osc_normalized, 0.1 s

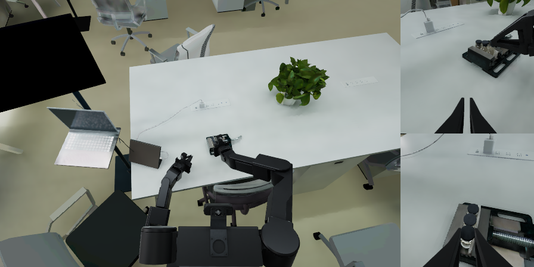R 612 -28 79, 79 40 -47, 43 -90 -3, 16. L 516 122 78, 80 -52 -30, -55 -84 0, 6. Camera -82 46 1257, 55 1 -84, 0 -100 -1

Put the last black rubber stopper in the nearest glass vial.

[0.006, 0.001, -0.008, -0.004, -0.014, -0.005, 0.76, 0.000, 0.000, 0.000, 0.000, 0.000, 0.000, 0.86]
